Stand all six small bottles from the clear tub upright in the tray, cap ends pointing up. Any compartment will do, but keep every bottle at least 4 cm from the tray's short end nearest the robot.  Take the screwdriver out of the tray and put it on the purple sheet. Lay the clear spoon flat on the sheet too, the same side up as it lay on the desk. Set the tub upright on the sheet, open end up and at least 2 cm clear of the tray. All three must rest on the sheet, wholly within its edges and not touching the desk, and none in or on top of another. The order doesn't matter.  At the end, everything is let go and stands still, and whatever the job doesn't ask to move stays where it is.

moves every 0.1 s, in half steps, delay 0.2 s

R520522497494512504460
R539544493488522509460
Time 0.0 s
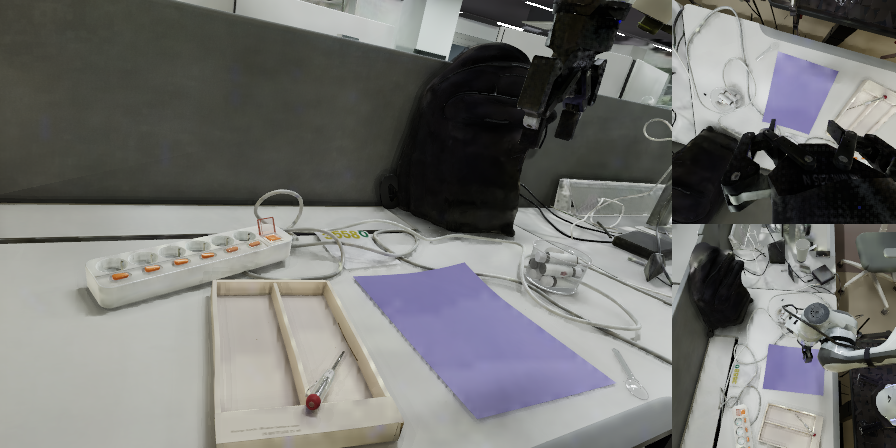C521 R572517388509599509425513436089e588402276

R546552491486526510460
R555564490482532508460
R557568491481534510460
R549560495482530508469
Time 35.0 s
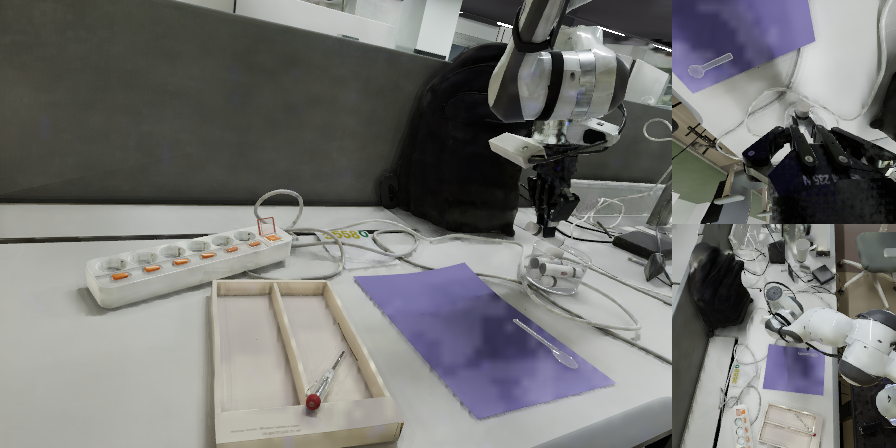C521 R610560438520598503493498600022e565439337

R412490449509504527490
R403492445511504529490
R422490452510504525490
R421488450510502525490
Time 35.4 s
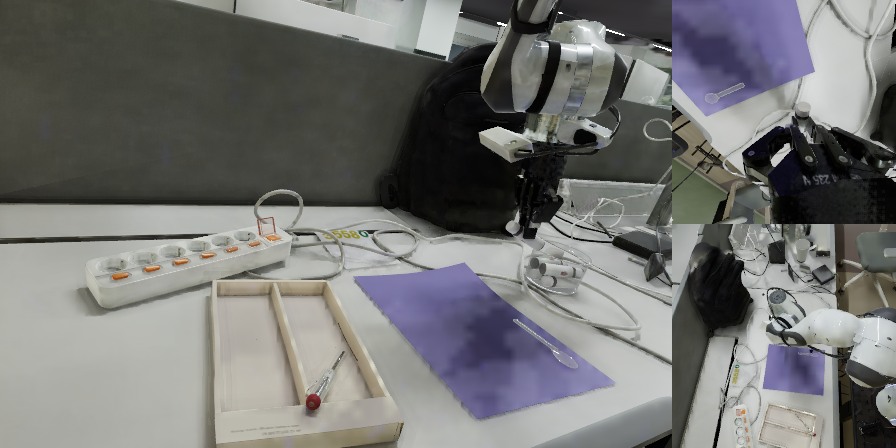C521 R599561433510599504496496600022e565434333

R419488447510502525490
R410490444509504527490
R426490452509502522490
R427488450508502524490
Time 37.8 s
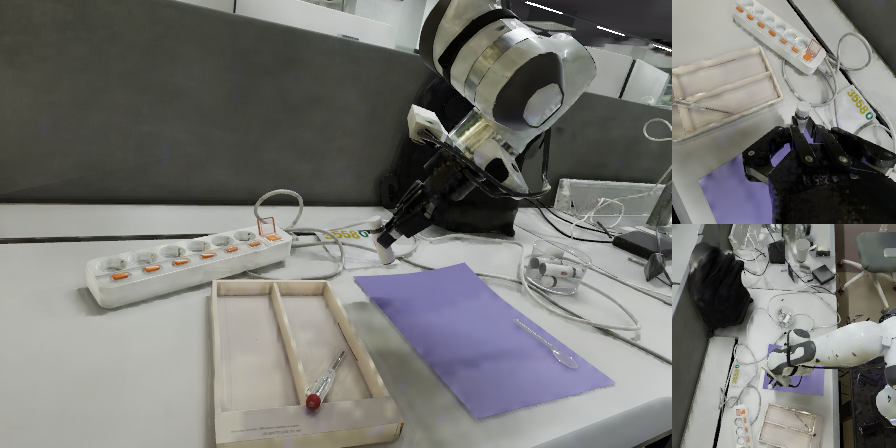C521 R528563403448585512512493599022e566420320

R450496450504506518490
R440496444502508522490
R456498452503506516490
R455500449503506516490
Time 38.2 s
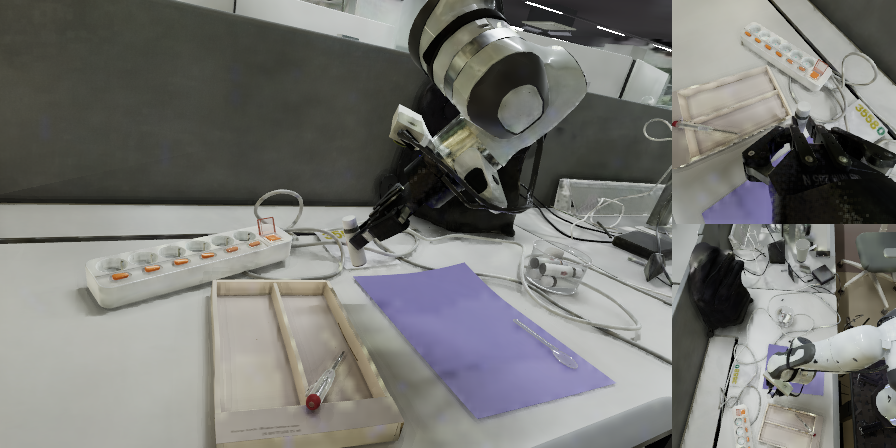C521 R517563397440579514515494599022e565420319

R450502450502506518490
R439504446501506522490
R456508452501506515490
R455512454501506515490
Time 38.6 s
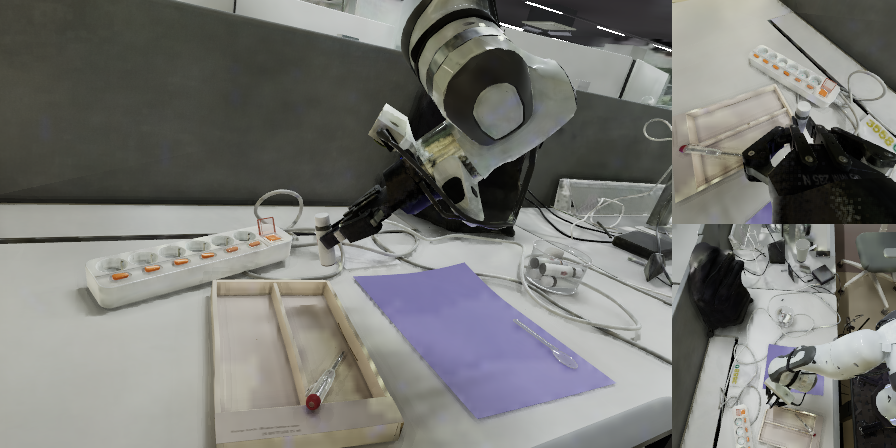C521 R506562392432572515517496598022e564420319

R450514452500506517490
R438516448499506519490
R457518454500506513490
R461534456498506510490
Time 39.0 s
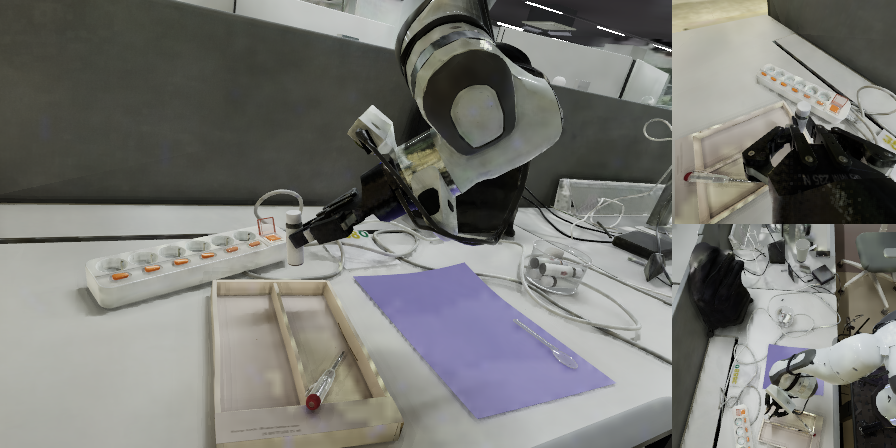C521 R496561387425564516518498598022e563421320

R465542462500506511490
R477542470500506506490
R490554481
R501560492
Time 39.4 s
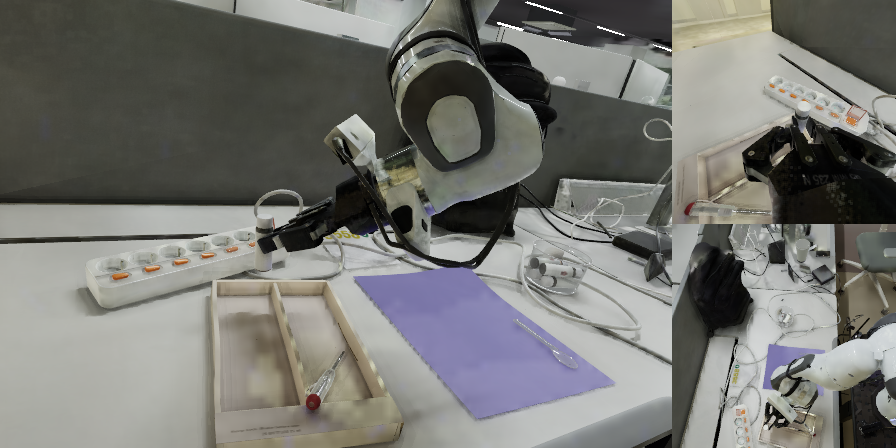C521 R487563381419557515519501598022e560424321

R504560495
R508552496501504496490
R510548495501504496490
R512542496502504494490
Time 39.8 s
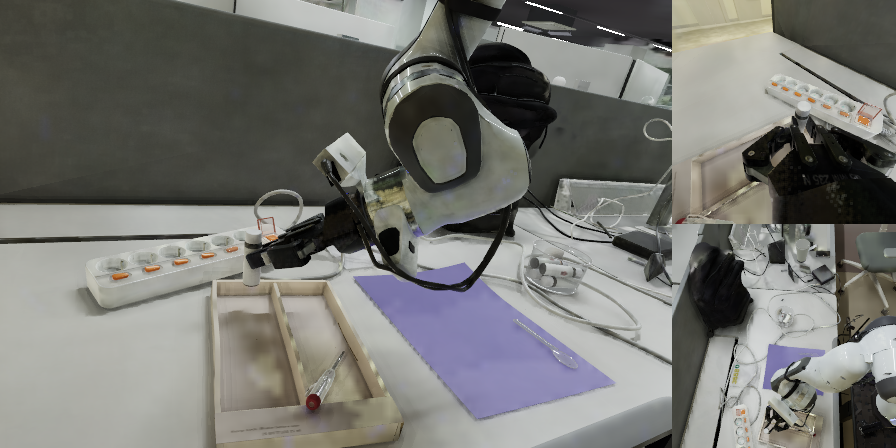C521 R484569380418556515519502598022e559427325

R514540497502506494490
R516534497502506494490
R517534495502504494490
R517536495502504494490
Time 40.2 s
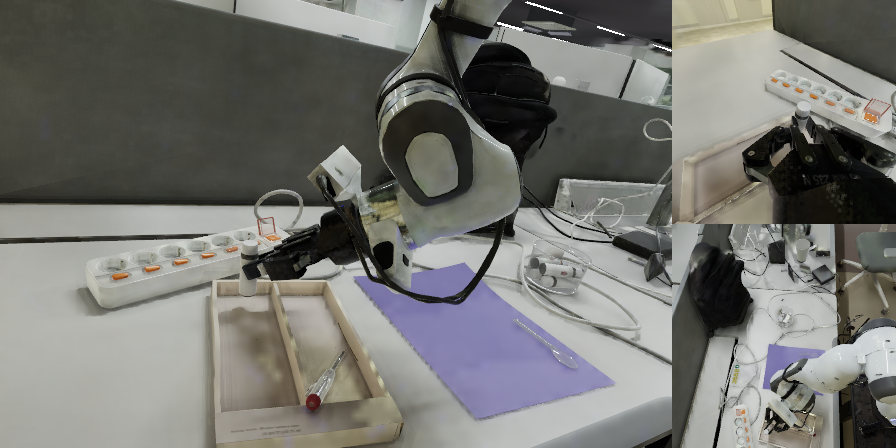C521 R484573380418555515519502598022e557430327

R517538495502504494490
R517534495502506494490
R518530496502506494490
R519524494502506494490
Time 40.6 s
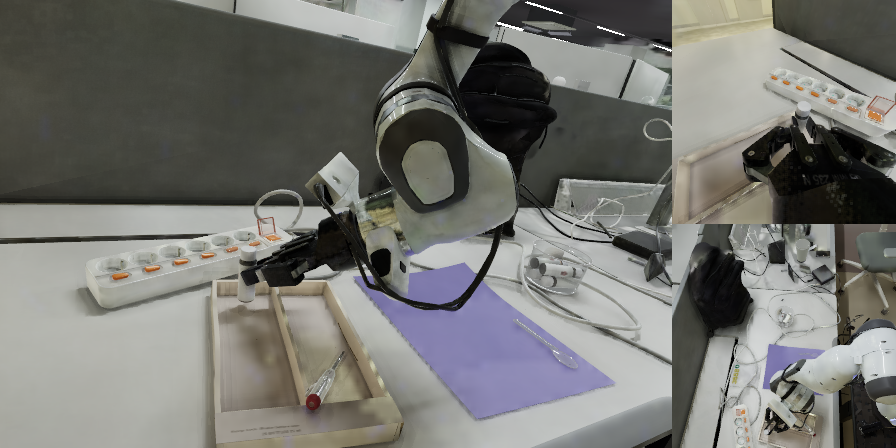C521 R483575380418555515519502598022e557432329

R519520494502504494490
R519518494502504494490
R519518494502504494490
R517516494502504494490
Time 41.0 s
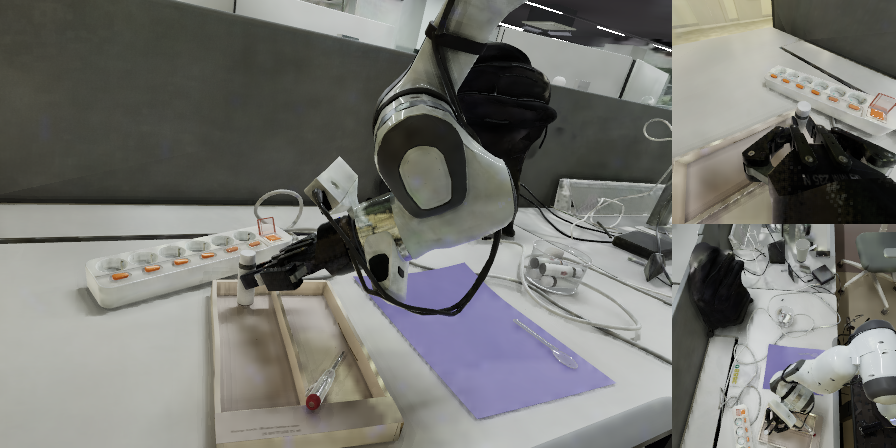C521 R483576380418555515519502598022e557433329

R512512490
R508506490
R508504490
R505504493
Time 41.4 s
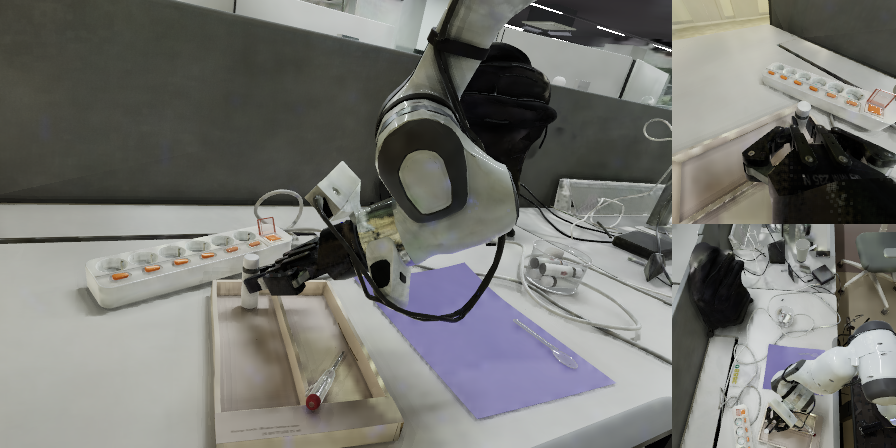C521 R485578381419556518521500598022e556434329

R501504496
R501504496
R501504496
R501504496
R501504496
R501504496
R501504496
R501504496
R501504496
R501504496
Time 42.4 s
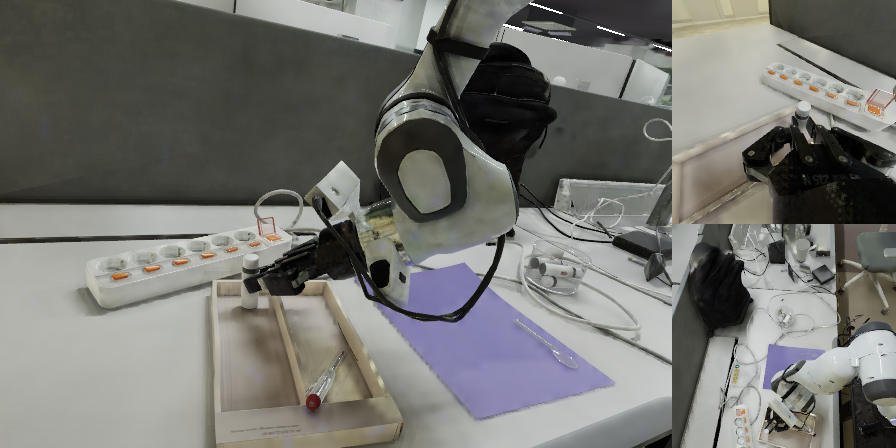C521 R484578381419556518521500598022e556434329

R501504496
R501504496
R503504497
R503504497498500499516
R503504497498500499516
